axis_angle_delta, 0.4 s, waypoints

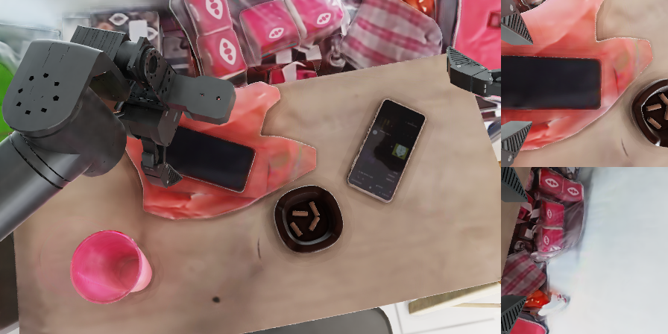R 488 -340 167, 78 22 -58, 28 -96 1, 108. L 424 91 56, -5 -15 -99, -90 44 -2, 93. Camera 168 31 782, 28 -4 -96, -16 -99 0

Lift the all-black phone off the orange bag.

right position: 0.0 0.0 0.0; rotation: -0.29 -0.93 0.23 0.1
left position: 0.0 -0.1 -2.5; rotation: 0.58 -0.60 -0.55 0.4
